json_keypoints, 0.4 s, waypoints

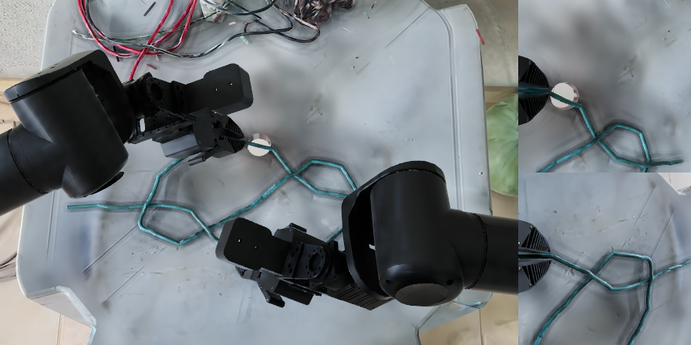R 240 5 25, 13 48 -87, 96 -27 -1, 5. L 415 32 23, 9 -49 -87, -98 -18 0, 5. Camera 160 -7 867, 24 0 -97, 2 -100 1
{"right": {"points": [224.3, -52.6, 129.1, 227.9, 8.9, 25.4, 252.1, 2.0, 25.2]}, "left": {"points": [404.9, 90.6, 126.6, 403.0, 29.4, 22.6, 427.6, 33.9, 22.5]}}

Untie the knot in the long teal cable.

{"right": {"points": [225.0, -52.9, 129.5, 231.6, 8.0, 25.8, 250.8, 2.5, 25.7]}, "left": {"points": [405.3, 92.1, 128.3, 405.9, 30.8, 24.7, 425.6, 34.3, 24.6]}}
